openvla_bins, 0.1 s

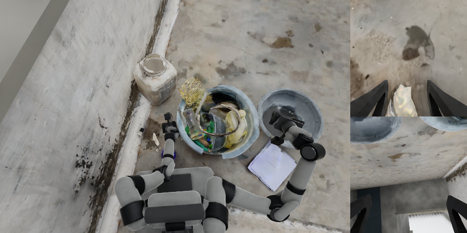R 516 2 941, 19 -47 86, -93 -36 1, 89. L -48 52 1452, -11 -33 94, 98 -18 5, 47. Camera 1404, -1 -36 -93

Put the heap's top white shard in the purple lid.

128 128 128 128 128 128 254 128 127 129 127 128 129 136
